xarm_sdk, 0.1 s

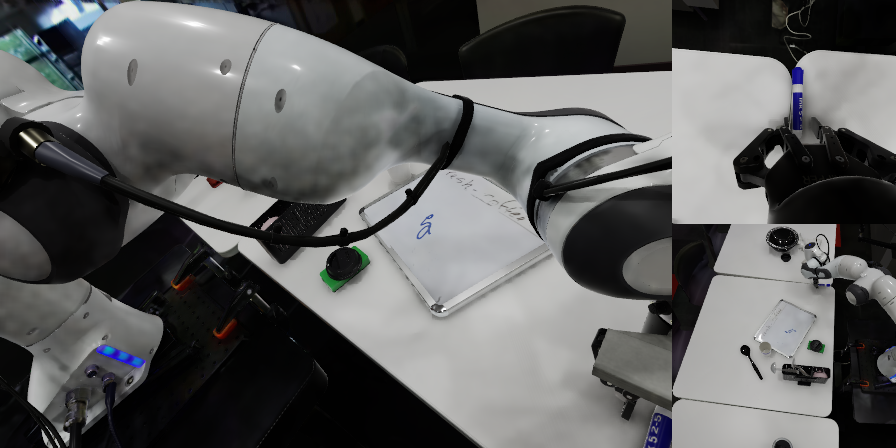R 370 -633 18, -26 1 -97, 1 100 1, 44. Camera 172 -594 508, 37 70 -61, 62 -68 -39
arm.set_servo_cartesian([369.9, -632.9, 17.7, 179.7, -14.8, 179.4])
arm.set_gripper_position(428)

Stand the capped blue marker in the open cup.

arm.set_servo_cartesian([371.4, -637.1, 13.3, 179.8, -14.0, 179.1])
arm.set_gripper_position(425)
